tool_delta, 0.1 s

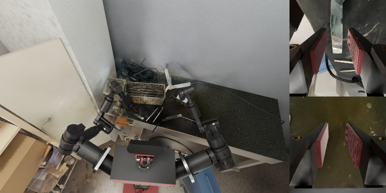R 399 1279 703, 30 92 26, 81 -10 -58, 25. L -62 1268 610, 40 89 -21, 47 0 88, 29. Camera 1314, 2 85 52, 100 -2 0

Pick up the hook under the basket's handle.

R511453486504520508501 L500500500500500500501
